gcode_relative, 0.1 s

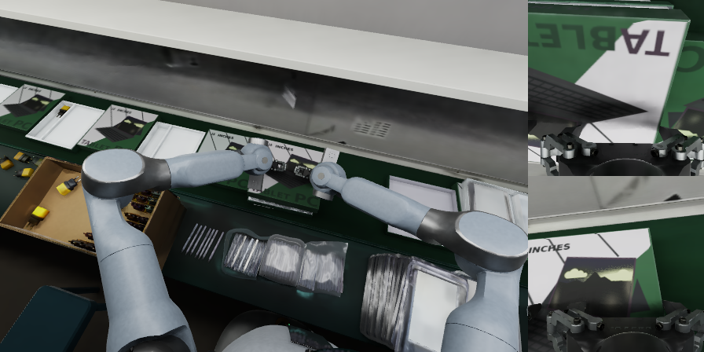R 651 42 90, 53 14 -84, 1 -99 -16, 103. L 645 211 100, 53 -1 -85, -5 100 -4, 103. Camera 105 75 932, 50 15 -85, 28 -96 0

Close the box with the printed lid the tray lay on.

T1 G91 G1 X0.4 Y-0.4 Z-0.8
T2 G91 G1 X-0.1 Y-0.3 Z-1.1 A0.1 B0.1 C0.1 S103.2
